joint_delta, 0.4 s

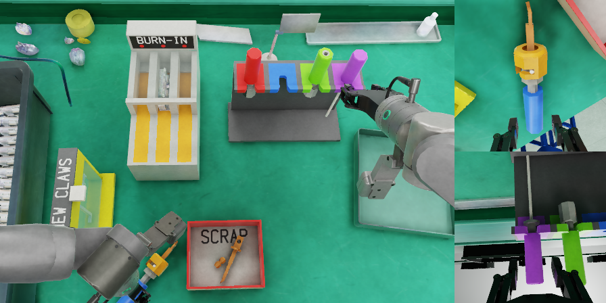R joints 33 53 -41 -118 -80 -36 64, 502 -230 256, 73 -1 -69, 2 100 0, 41. L joints -80 47 124 -122 -133 40 58, 194 186 60, -9 9 -99, -64 -77 -1, 42. Camera 155 24 838, 38 -3 -93, -2 -100 2

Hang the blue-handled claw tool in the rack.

R500500500500500500500501 L536488509535549496467501
